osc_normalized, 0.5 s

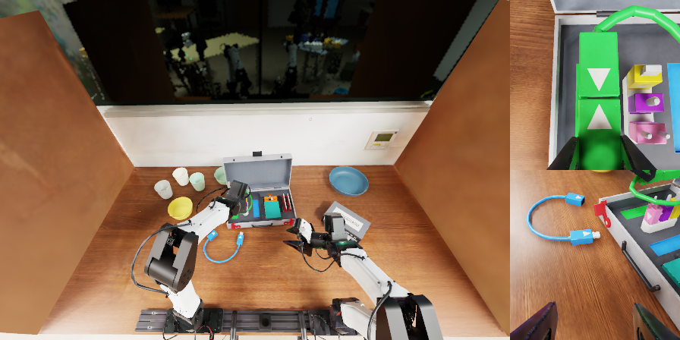R 252 -91 139, 30 85 -42, 95 -32 3, 44. L 416 131 109, 58 5 -81, 8 -100 0, 24. Camera -75 20 878, 68 2 -74, 1 -100 -2

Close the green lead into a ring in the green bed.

[0.000, 0.000, 0.000, 0.000, 0.000, 0.000, 0.05, -0.002, -0.010, -0.254, 0.003, 0.022, -0.012, 1.00]
